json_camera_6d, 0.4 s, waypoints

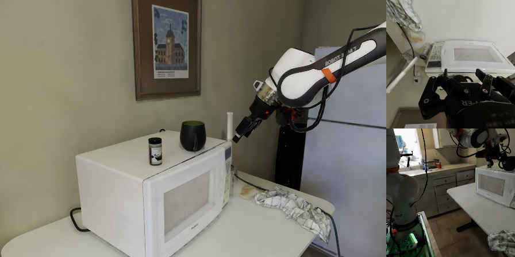R 168 37 864, -43 76 49, -58 18 -79, 87. Camera 602, 1 -98 -22
{"arm": {"position": [0.168, 0.037, 0.864], "rotation": [0.689, 0.629, -0.361, -0.582, 0.184, -0.792], "gripper": 0.087}}

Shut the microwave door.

{"done": true}
